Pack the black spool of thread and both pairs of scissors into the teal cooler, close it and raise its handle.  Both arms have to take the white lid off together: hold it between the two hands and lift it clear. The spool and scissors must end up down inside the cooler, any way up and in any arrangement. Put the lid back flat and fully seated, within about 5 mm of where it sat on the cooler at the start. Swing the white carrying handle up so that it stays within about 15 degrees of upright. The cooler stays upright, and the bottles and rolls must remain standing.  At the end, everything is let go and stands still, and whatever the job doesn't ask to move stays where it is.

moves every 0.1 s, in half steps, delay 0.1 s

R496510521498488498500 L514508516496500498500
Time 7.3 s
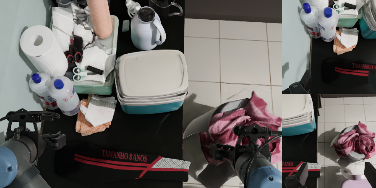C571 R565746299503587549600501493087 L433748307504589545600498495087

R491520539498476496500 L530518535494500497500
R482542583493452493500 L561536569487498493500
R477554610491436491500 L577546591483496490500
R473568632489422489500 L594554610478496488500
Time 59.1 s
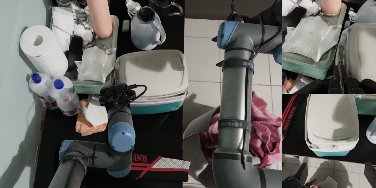C571 R562768379443582495493500600087 L480798363489565576598494519004

L501486506471500495496
L501486506471500495496
L499486506473500497496
L499486506476500499496
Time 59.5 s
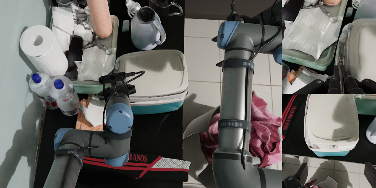C571 R562768379443582495493500600087 L480796364491578562598495520004

L499488506478500499496
L499488508480500498496
L499490508480500498496
L501490508480500498496
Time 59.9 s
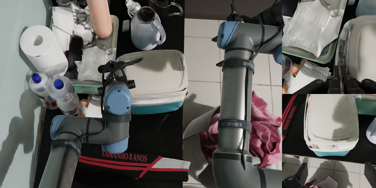C571 R562768379443582495493500600087 L480795365492586550598498521004

L501490508480500498496
L499490508479500496496
L499492508477500497496
L499492508477500497496
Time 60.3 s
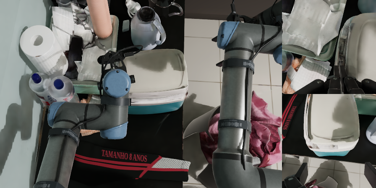C571 R562768379443582495493500600087 L480794366493593537598499521004

L499490510474500499496
L499490512471500497496
L500490514466500498496
L498492514461500497496
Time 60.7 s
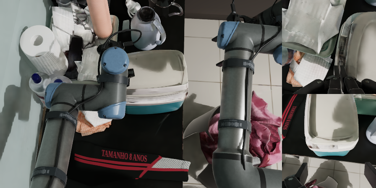C571 R562768379443582495493500600087 L480793367494598520598502521004

L498492516455502495496
L498492518453502496496
L498494518453500496496
L498496518455500497496
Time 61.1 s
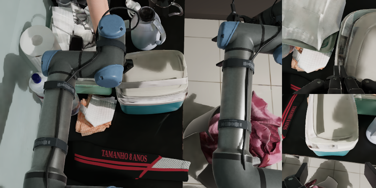C571 R562768379443582495493500600087 L479792370496600495598505519004

L498498516457500497496
L500498516459500497496
L500500514463500496496
L500500514465500496496
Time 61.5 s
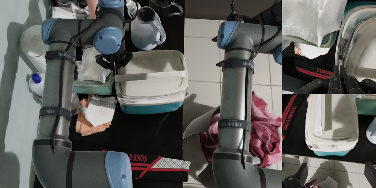C571 R562768379443582495493500600087 L479791373498593464598508517004

L499502512471500497496
L499502510475500497496
L499502506484500498496
L499500506488500497496
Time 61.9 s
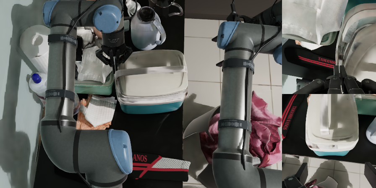C571 R562768379443582495493500600087 L479792375500586448598510515004

L500500502494500501496
hold
hold
hold
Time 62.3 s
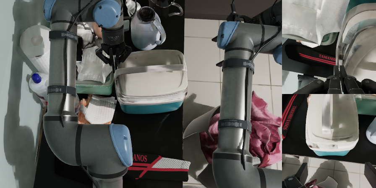C571 R562768379443582495493500600087 L479792375500583445598510515004

hold
L502498500500500500514
L500498500500500500512
L501494506504500500512
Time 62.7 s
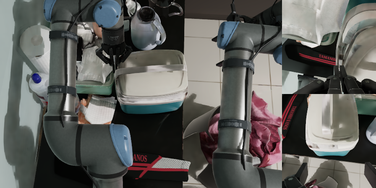C571 R562768379443582495493500600087 L479792375500583445598510515009

L499494512506500499500
L497486523514500500500
L495478529518500502500
L494458533527500503508
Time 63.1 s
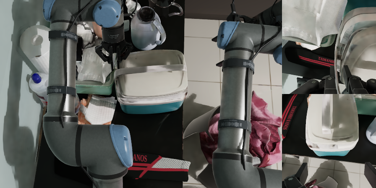C571 R562768379443582495493500600087 L479790378500586449598509516016

L494440531529500503508
L495418529530500502523
L495410527530500502516
L496424521527500503516
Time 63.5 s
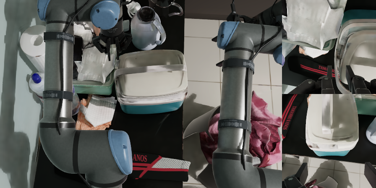C571 R562768379443582495493500600087 L478779383498594466598508517030

L496442515520500502500
L497474506508500501500
L498488502
hold
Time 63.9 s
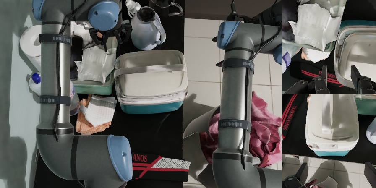C571 R562768379443582495493500600087 L478769386498597476598507518040

L498504500
L498504500
L498504500
hold
hold
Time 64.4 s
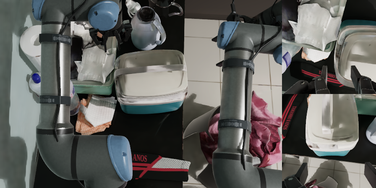C571 R562768379443582495493500600087 L478769386497597476598507518040

hold
hold
hold
hold
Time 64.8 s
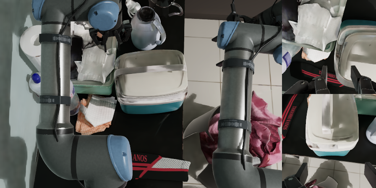C571 R562768379443582495493500600087 L478770386497597476598507518040

hold
hold
hold
hold
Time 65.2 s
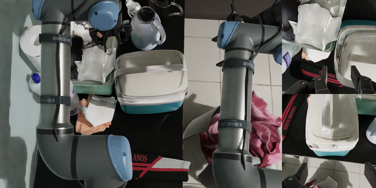C571 R562768379443582495493500600087 L478770386497597476598507518040

hold
hold
hold
hold
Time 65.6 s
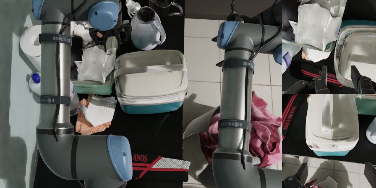C571 R562768379443582495493500600087 L478770386497597476598507518040

done
